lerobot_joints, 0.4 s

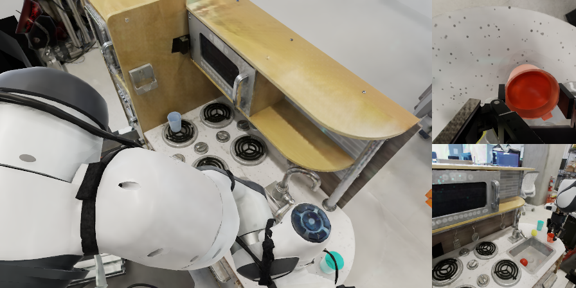R joints -43 62 13 -92 -23 153 -80, 560 -325 111, 1 0 -100, -89 45 -1, 59. Camera 329 -398 912, 30 51 -81, 86 -51 0
{"j1.pos": -43.3, "j2.pos": 62.4, "j3.pos": 12.7, "j4.pos": -92.2, "j5.pos": -23.3, "j6.pos": 153.2, "j7.pos": -80.0, "grip.pos": 67}

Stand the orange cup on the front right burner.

{"j1.pos": -41.7, "j2.pos": 56.4, "j3.pos": 13.0, "j4.pos": -99.0, "j5.pos": -23.3, "j6.pos": 153.4, "j7.pos": -76.8, "grip.pos": 21}
